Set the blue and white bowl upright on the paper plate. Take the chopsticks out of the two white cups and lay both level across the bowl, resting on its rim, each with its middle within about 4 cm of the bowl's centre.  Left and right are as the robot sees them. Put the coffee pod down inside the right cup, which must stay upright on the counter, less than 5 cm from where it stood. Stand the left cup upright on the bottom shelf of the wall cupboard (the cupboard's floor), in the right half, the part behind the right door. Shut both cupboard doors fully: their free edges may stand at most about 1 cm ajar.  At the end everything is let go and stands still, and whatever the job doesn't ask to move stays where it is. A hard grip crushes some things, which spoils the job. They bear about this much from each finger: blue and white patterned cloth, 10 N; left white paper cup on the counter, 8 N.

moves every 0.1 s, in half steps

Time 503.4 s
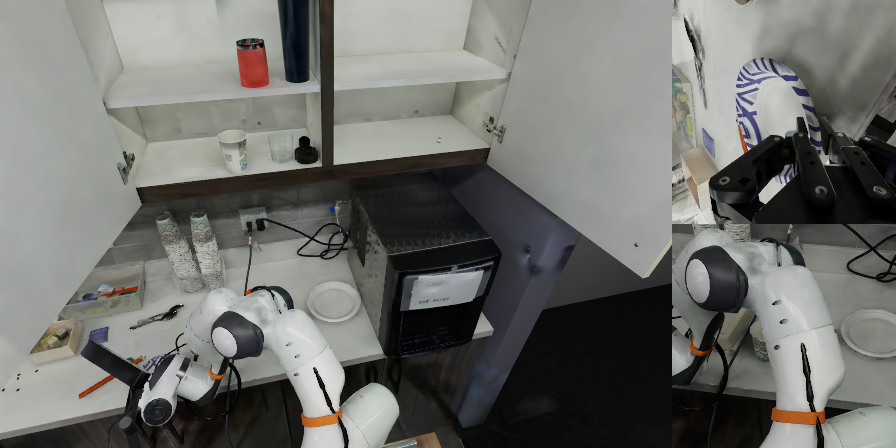C537 R354809421462570560536571440018e456677388

R490514501
R494510497
R499510496
R500510494
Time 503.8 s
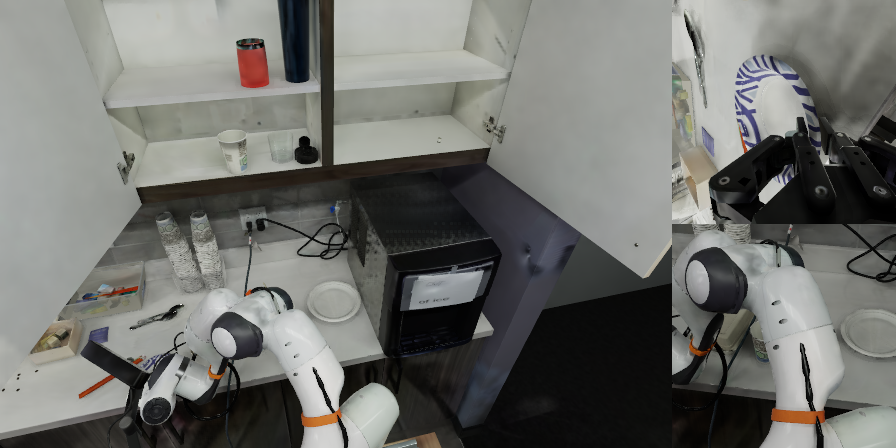C537 R353809422462570560537571440018e455678388

R502510493
R502510493499502499494
R502510493499502499494
R502510493499502499494
R500506497
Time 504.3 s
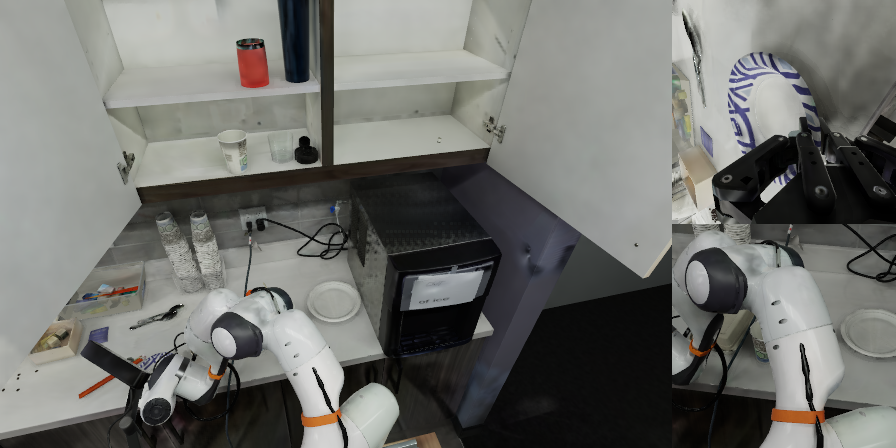C537 R353810422462570560537571440012e455679388

R501506496
R501506496
R501506496
R501506496
R501506496
R501506496
R499492501506502503500
R496478507513502507500
R511438514511496506500
R529396522507490504500
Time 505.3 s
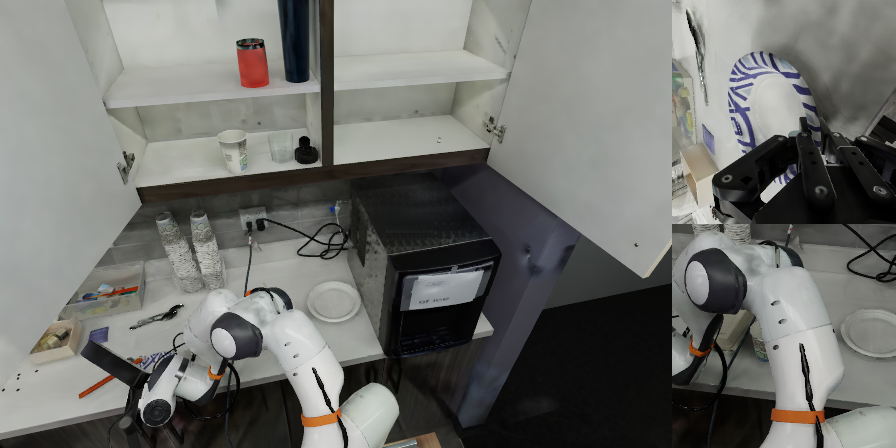C537 R352809422461569561537572442012e455679388

R531398520506492503500
R535412519504494501500
R535438510
R531462500
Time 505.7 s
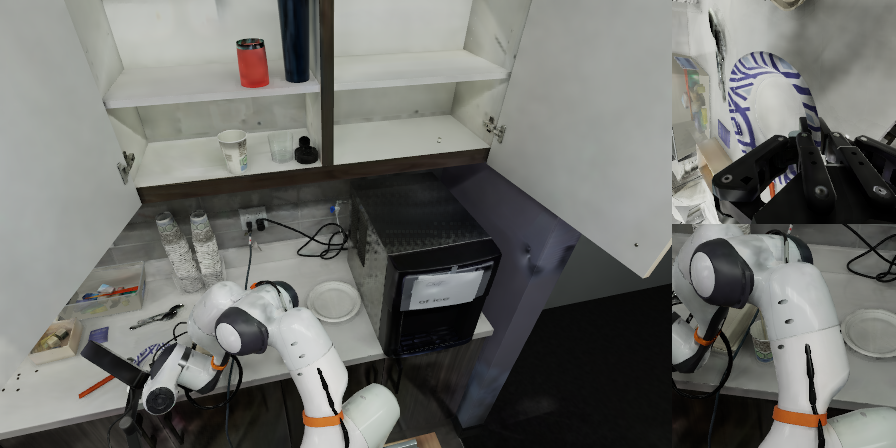C537 R353800425458568560538573443012e459672387

R527474496
R524474499
R520472503
R515474504
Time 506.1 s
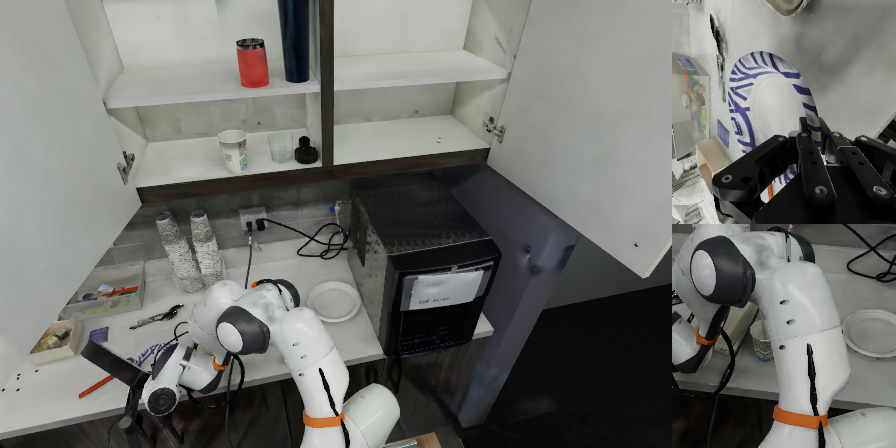C537 R355799424458568560539573444012e460670387

R510482504
R504494501
hold
R496506499
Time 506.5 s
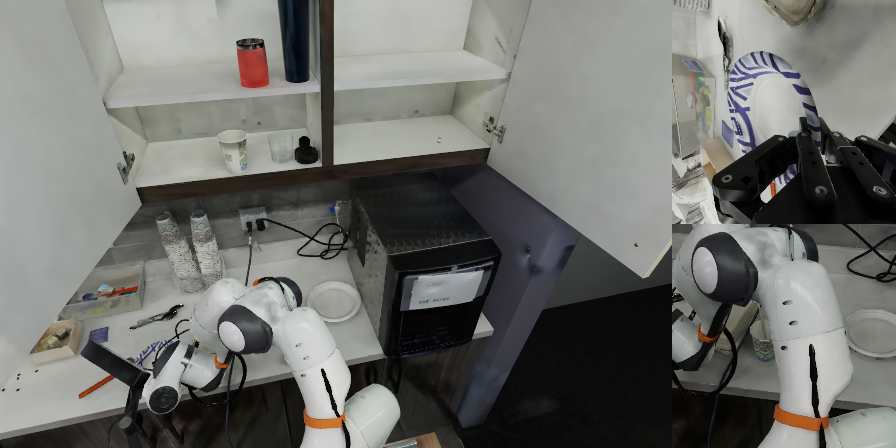C537 R357796425458568561539574445012e462668385

R494506500
R493506501
R493506501
R493506501
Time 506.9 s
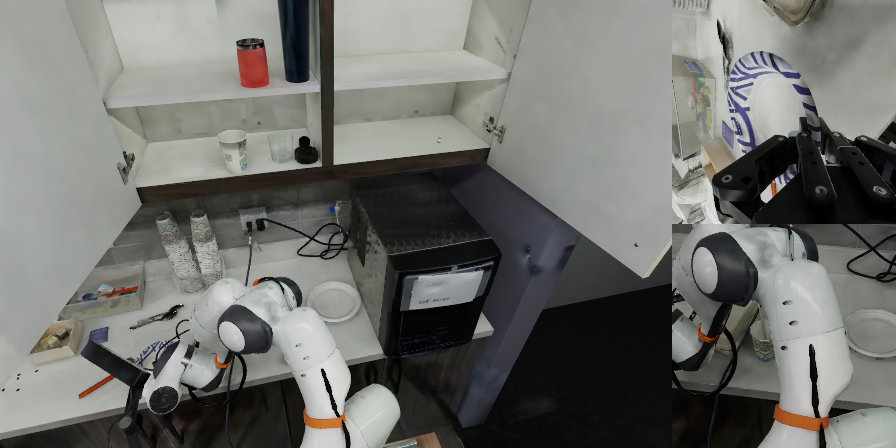C537 R357796425458567561539574445012e462668386

R494506500
R494506500
R494506500
R493506501
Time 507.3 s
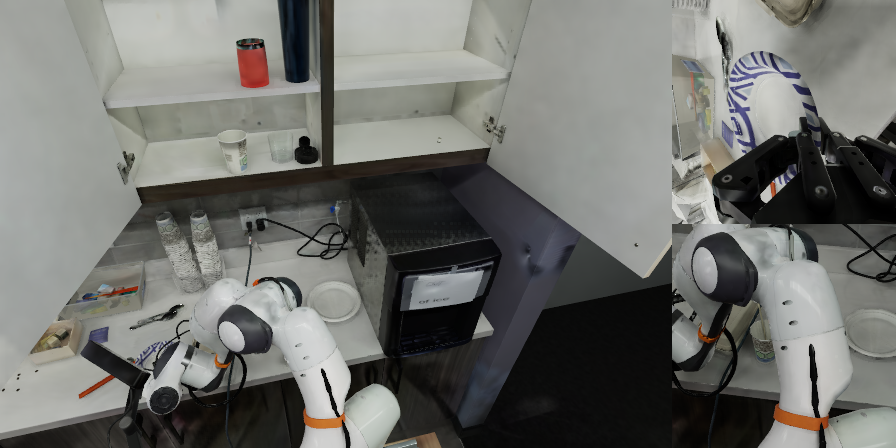C537 R357796424458568561539574444012e462668386

R493504501
R494502503
R496500501
hold
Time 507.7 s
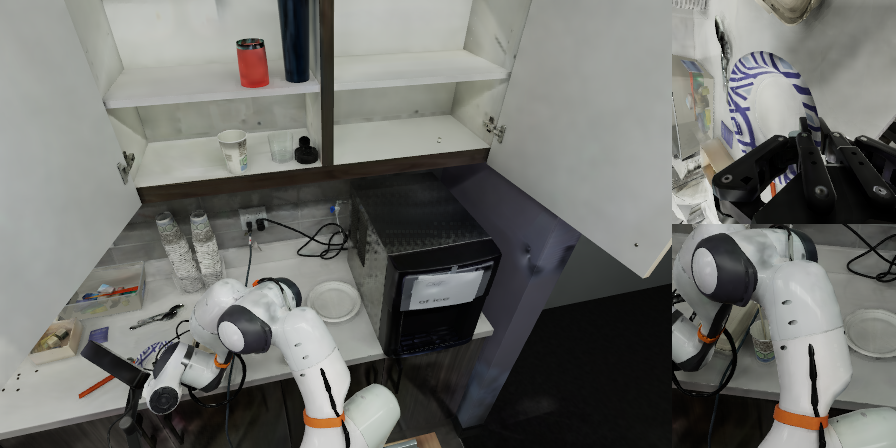C537 R356797425458568561538574444012e462668386

hold
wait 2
R525462509499494499500
R552426519496488496500
R592402528494490494500
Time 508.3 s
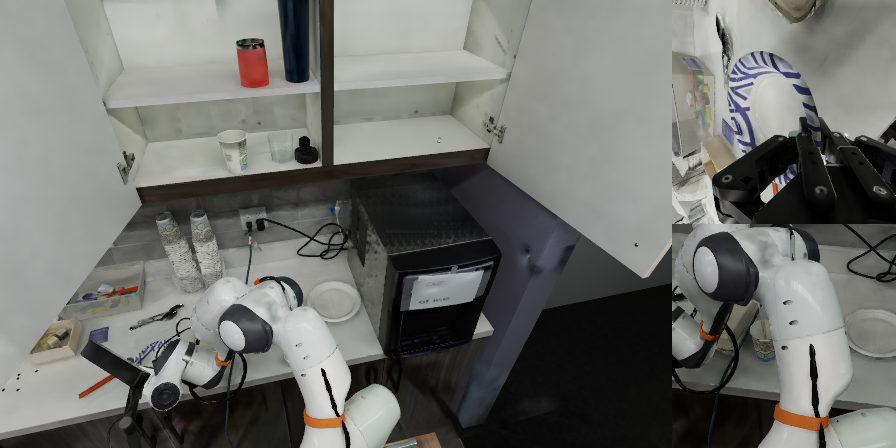C537 R357794426456568558539573444012e464666386

R630386536496496493500
R617412523499500493500
R617430509500506494500
R610446499502510493500
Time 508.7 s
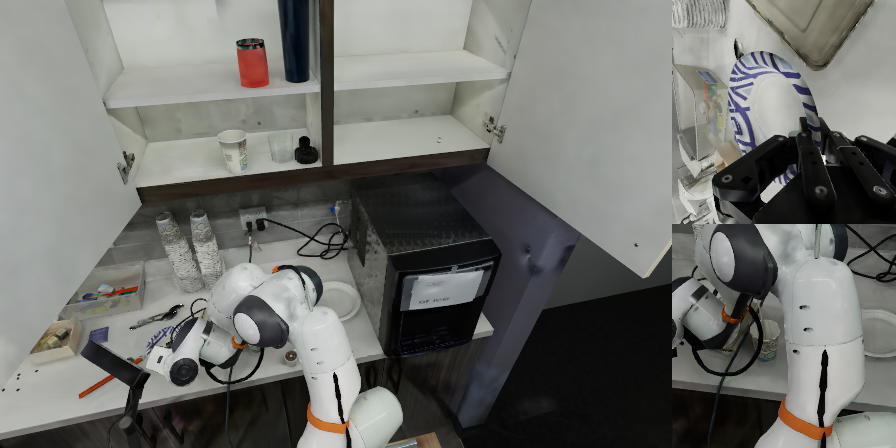C537 R368782431456569557540572443012e473656383

R612452497500514494500
R592460497499514496500
R599458501497516497500
R605456504497520497500
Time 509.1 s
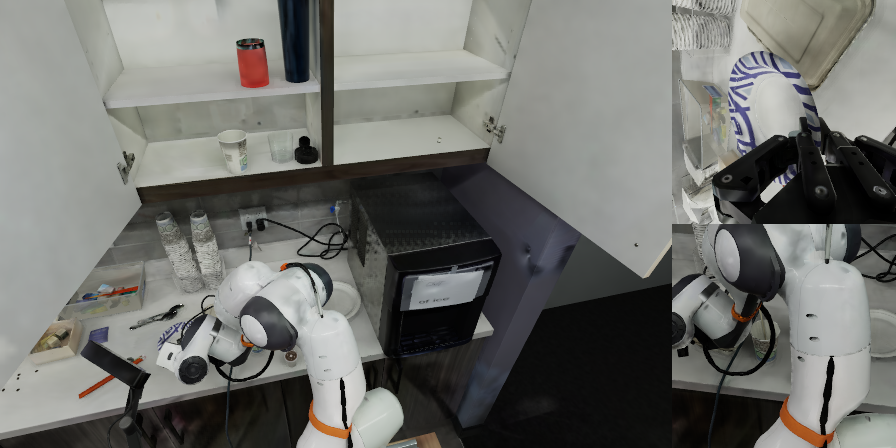C537 R380777432460570560539572442012e479650377

R614454506496522499500
R598460503496520499500
R602458501499520499500
R606460503499522499500
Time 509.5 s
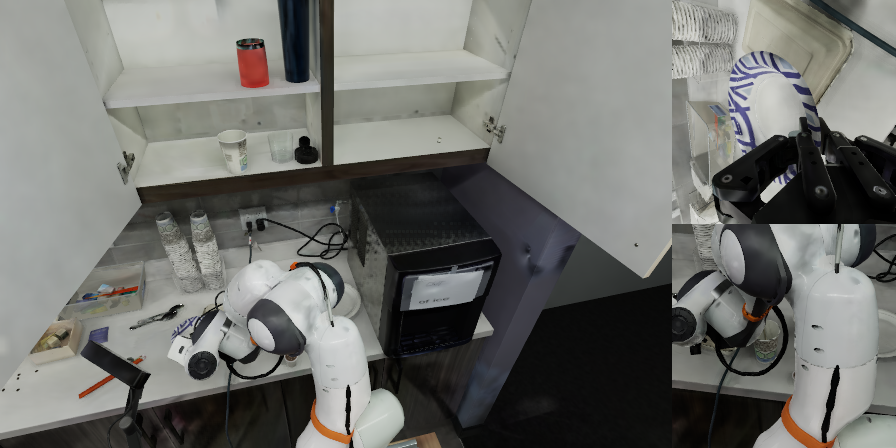C537 R391773435465570562534571439012e485645372

R616460504499526499500
R598466503497522500500
R600466506497522500500
R605466510497524500500
